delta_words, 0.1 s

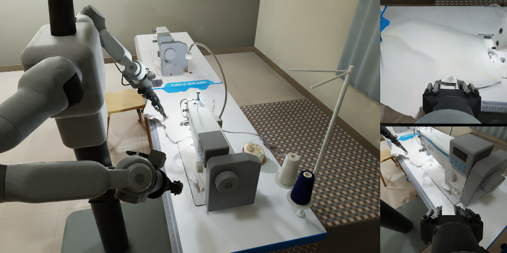R -48 695 646, 25 76 60, 93 -1 -38, 35. L -139 797 1264, 45 89 11, 26 -1 -97, 49. Camera 857, 0 57 82, 100 0 0

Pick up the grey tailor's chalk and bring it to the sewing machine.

R down 4 away 6 tipnear 1 ccw 3 close 1 L right 1 up 1 near 22 cw 2 close 7
